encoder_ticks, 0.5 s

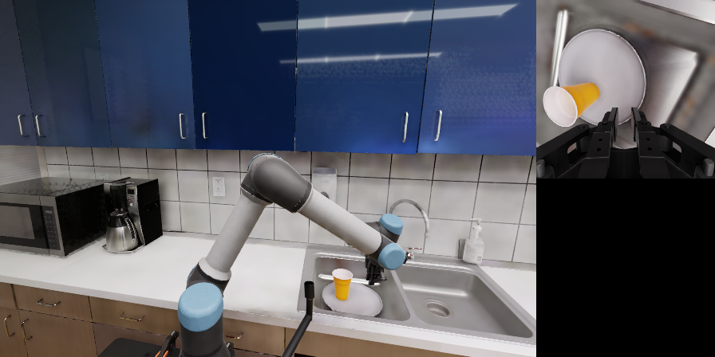R joints -248 -61 95 -124 -71 2, 432 -509 78, 30 12 -94, -89 -32 -33, 17. Camera -582 -308 681, 96 20 -20, 21 -98 0
-779,1356,3128,635,1241,2068,17

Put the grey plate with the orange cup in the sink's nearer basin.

-779,1339,3114,660,1242,2068,17
